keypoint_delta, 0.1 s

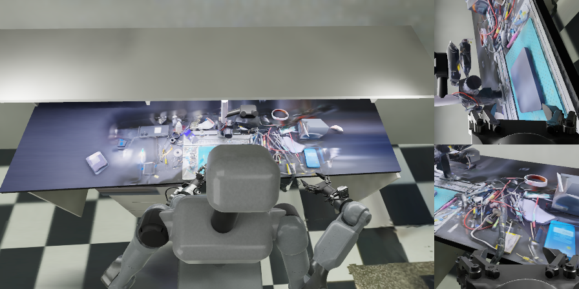R 463 1186 468, -32 58 75, 91 -2 40, 89. L -49 1201 521, 42 43 80, -20 90 -38, 78. Camera 1283, 0 87 48, 100 0 0

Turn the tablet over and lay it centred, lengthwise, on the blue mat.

L490489499497511496501491505
